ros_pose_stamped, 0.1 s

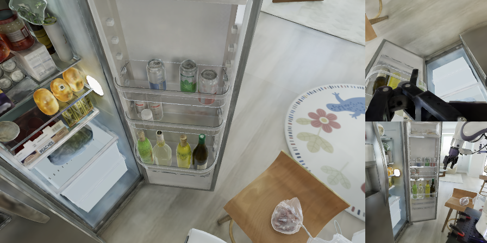R 341 -46 1144, 26 -3 -97, 21 98 2, 88. Camera 299 -35 1710, 50 -35 -79, -58 -82 0
pose: {position: {x: 0.3412, y: -0.0461, z: 1.1443}, orientation: {x: 0.105, y: 0.986, z: -0.003, w: 0.131}}
gripper: {position: 0.0878}

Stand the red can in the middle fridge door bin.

pose: {position: {x: 0.4047, y: -0.1154, z: 1.1645}, orientation: {x: 0.149, y: 0.967, z: -0.042, w: 0.202}}
